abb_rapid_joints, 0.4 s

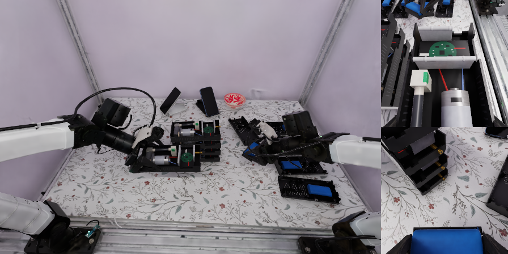R joints 26 75 37 -6 -19 -16, 292 -198 112, 49 58 -65, 76 -65 -1, 73. L joints -35 73 48 -24 41 40, 196 123 170, 2 -82 -58, -100 1 -4, 84. Camera -186 2 643, 74 4 -67, 4 -100 -1
T_ROB_R: MoveAbsJ [25.8,75.0,37.0,-5.8,-18.7,-15.5], vmax, fine, tool0;
T_ROB_R: g_MoveTo 73.4;
T_ROB_L: MoveAbsJ [-35.0,73.4,48.0,-24.5,41.3,40.0], vmax, fine, tool0;
T_ROB_L: g_MoveTo 84.3;

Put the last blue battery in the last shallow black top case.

T_ROB_R: MoveAbsJ [22.8,85.0,42.6,1.0,-11.5,-9.0], vmax, fine, tool0;
T_ROB_R: g_MoveTo 56.8;
T_ROB_L: MoveAbsJ [-34.5,72.2,62.2,-36.7,43.7,40.7], vmax, fine, tool0;
T_ROB_L: g_MoveTo 70.8;
